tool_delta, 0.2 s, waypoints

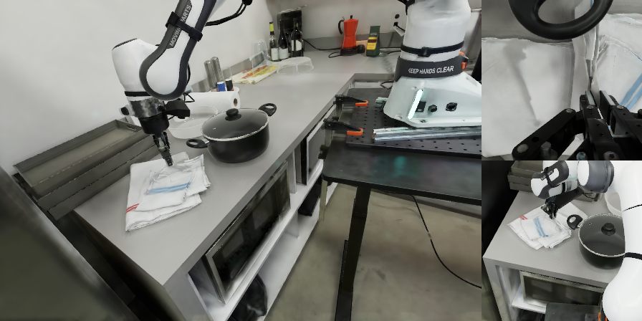R -292 374 610, -1 100 -2, 37 -2 -93, 9. Camera 459, -9 55 83, 99 17 0

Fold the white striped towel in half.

R514532444502502503491
